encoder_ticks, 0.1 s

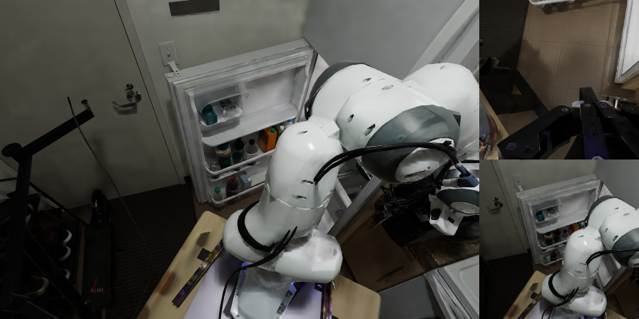R joints 8 13 -59 -134 38 113 58, 342 -262 203, 13 50 -85, 76 -60 -24, 0. Camera -197 1 950, 54 26 -80, 44 -90 0
2144,2197,1377,529,2479,3333,2706,0

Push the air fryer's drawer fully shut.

2111,2267,1414,511,2546,3334,2613,0
